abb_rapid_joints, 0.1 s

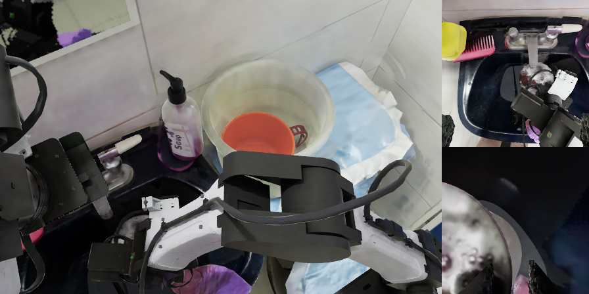R joints 57 133 77 -32 27 80, 279 54 34, 40 -24 -89, -42 -90 6, 25. L joints -17 78 100 -85 -8 -14, 275 175 421, 46 1 -89, -1 -100 -2, 94. Camera 26 97 825, 42 -26 -87, -52 -85 0
T_ROB_R: MoveAbsJ [57.0,132.9,76.8,-32.4,27.2,80.4], vmax, fine, tool0;
T_ROB_R: g_MoveTo 25.1;
T_ROB_L: MoveAbsJ [-16.7,78.4,99.8,-85.1,-8.0,-14.4], vmax, fine, tool0;
T_ROB_L: g_MoveTo 94.0;

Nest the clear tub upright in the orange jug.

T_ROB_R: MoveAbsJ [57.1,133.1,77.2,-32.9,27.4,80.5], vmax, fine, tool0;
T_ROB_R: g_MoveTo 0.3;
